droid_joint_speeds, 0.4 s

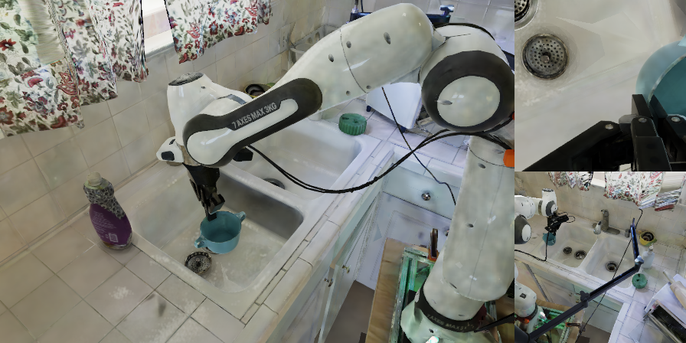R joints -13 11 16 -114 1 119 -54, 561 44 107, -10 7 -99, -85 52 12, 4. Camera 214 564 761, 30 -70 -64, -92 -39 0

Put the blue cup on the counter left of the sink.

[0.33, 0.40, 0.14, 0.51, -0.17, -0.13, 0.21, 1.00]
